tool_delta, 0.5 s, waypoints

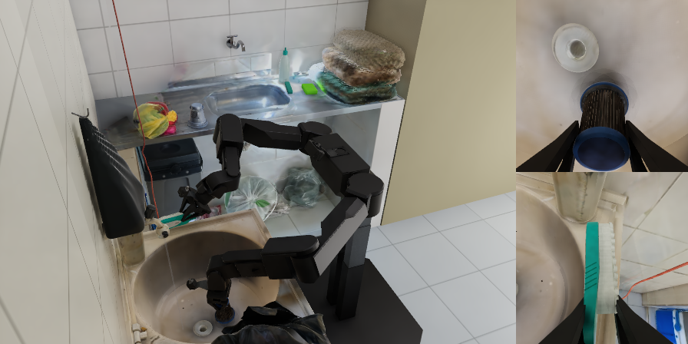R -262 1019 1216, -71 66 -23, -47 -21 85, 23. L -125 1235 1015, 3 100 -1, 10 0 99, 47. Base. Camera 1097, 0 56 83, 100 0 0

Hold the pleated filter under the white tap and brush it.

R524476471494514451477 L500498457499510502456 B500500500
